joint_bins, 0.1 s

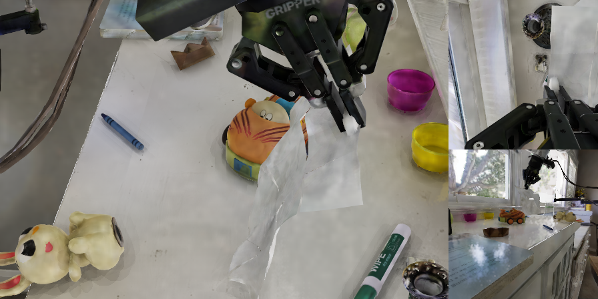R joints 1 -21 -21 -134 -17 144 -75, 526 -209 188, 44 -22 -87, -80 34 -49, 9. Camera 333 -595 487, 19 76 -62, 97 -24 0

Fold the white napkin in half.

127 125 128 122 127 131 128 1
